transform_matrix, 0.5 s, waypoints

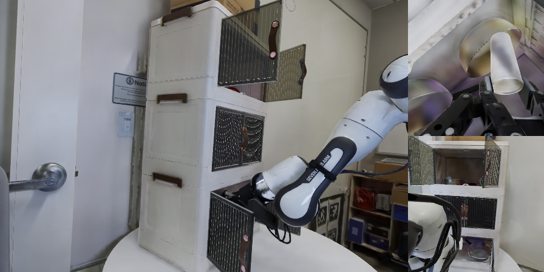R 760 67 155, 70 37 -62, 5 83 56, 36. Camera 154 571 440, 82 -57 -2, -57 -82 6
matrix: -0.717 0.051 0.696 0.760 0.418 0.830 0.370 0.067 -0.558 0.556 -0.616 0.155; gripper: 0.036

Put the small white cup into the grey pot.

matrix: -0.667 -0.023 0.745 0.808 0.412 0.821 0.395 0.089 -0.620 0.570 -0.538 0.141; gripper: 0.000
